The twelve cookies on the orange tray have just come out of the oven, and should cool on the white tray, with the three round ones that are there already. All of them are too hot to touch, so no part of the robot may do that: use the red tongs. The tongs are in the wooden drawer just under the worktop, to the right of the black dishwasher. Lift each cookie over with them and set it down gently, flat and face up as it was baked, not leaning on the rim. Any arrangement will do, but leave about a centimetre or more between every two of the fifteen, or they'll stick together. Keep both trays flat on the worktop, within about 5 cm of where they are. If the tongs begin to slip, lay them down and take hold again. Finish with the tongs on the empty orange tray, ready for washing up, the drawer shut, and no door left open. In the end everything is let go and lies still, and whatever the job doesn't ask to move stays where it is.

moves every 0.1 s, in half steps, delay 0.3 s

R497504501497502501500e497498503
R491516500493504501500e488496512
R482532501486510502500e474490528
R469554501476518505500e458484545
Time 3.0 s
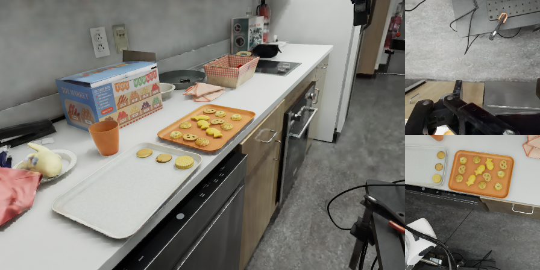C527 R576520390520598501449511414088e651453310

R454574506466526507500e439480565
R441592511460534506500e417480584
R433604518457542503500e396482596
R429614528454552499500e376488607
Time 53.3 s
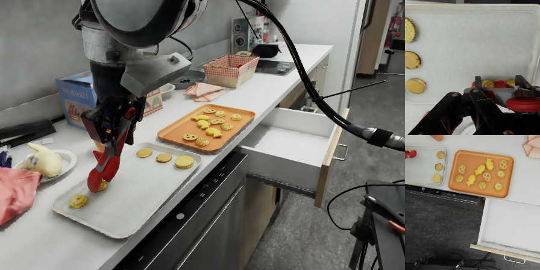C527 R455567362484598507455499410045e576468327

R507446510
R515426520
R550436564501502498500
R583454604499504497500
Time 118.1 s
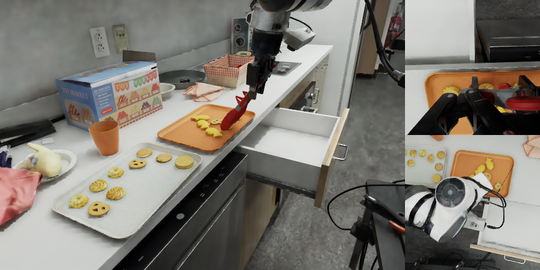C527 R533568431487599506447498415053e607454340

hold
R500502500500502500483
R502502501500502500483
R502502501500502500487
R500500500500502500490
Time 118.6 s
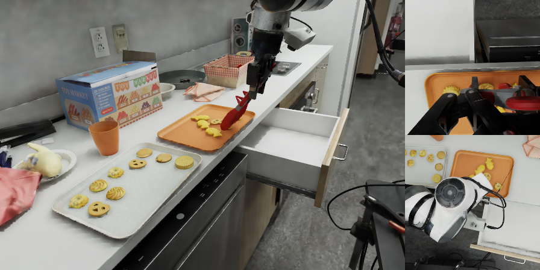C527 R533568430487599506447498415051e607454340

R500486500500502500490
R500472500500500500490
R493448495
R490426487
R456430450499498497490
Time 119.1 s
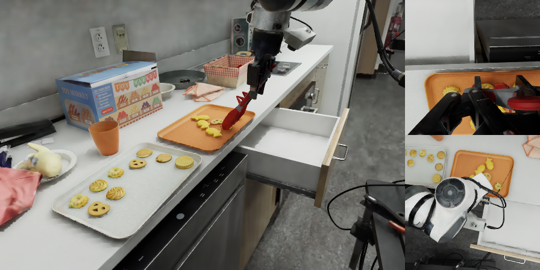C527 R533567430487599506447498415046e607454340

R423444416500496496490
R394466383501494494490
R381484369501494494490
R379496368501496492490
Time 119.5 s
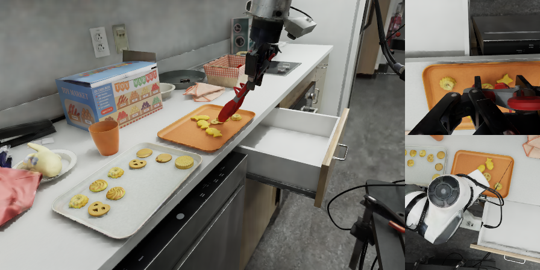C527 R529559427484599506447496415046e610453337

R384500372501496492490
R385498379501496492490
R380500386503496493490
R377502389503496493490
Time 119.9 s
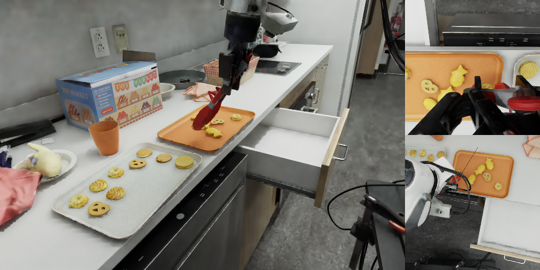C527 R511556406483599504451495413046e610452334

R372504389504498491490
R374512394504498491490
R376518399504498491490
R407540433504498491490
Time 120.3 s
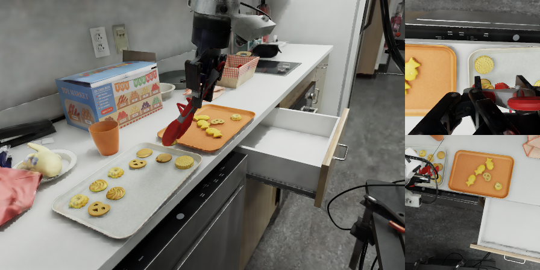C527 R493555385482598503454494412046e605453331

R437558465504498491490
R464562497504500491490
R476554514505502493490
R480544515506502496490
